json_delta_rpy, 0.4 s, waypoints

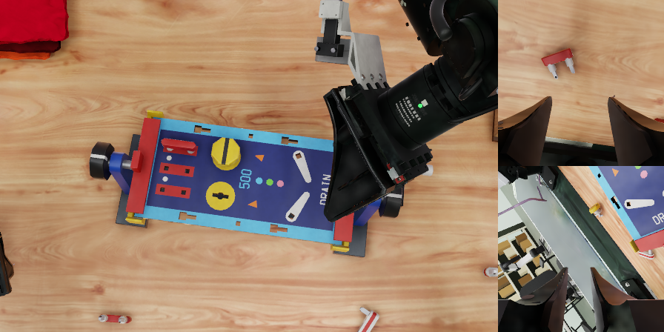R 243 -86 235, -31 68 -67, 34 -57 -74, 24. L 184 338 73, 37 9 -93, 16 -99 -3, 62. Camera 148 -1 755, 24 0 -97, 0 -100 0

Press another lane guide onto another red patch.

{"right": {"position": {"x": 8.0, "y": 18.0, "z": 24.0}, "rotation": {"roll": 8.0, "pitch": 6.6, "yaw": -3.1}}, "left": {"position": {"x": 14.0, "y": 22.0, "z": -10.0}, "rotation": {"roll": 0.6, "pitch": -6.2, "yaw": 12.6}}}
